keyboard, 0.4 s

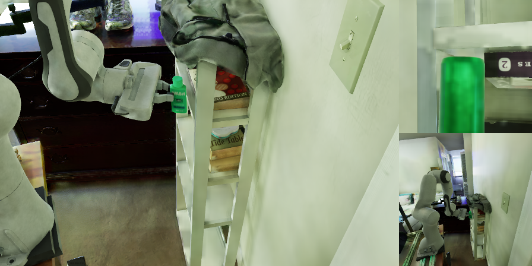R -74 504 725, 99 9 -6, 6 -1 100, 19. Camera 622, 0 66 75, 100 0 0

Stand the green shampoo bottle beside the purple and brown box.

> d28 f5 s3 x4
